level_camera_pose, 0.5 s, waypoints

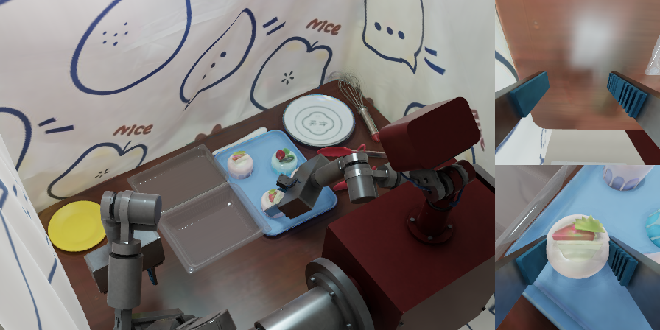R 72 1243 917, -52 82 24, 42 0 91, 59. L -240 1185 644, 1 100 0, 84 -1 54, 74. Camera 1274, 0 77 64, 100 0 0
R518811479448582524542500591059 L440796411501600500584499554074

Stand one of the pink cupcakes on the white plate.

R523782497448582524542500591055
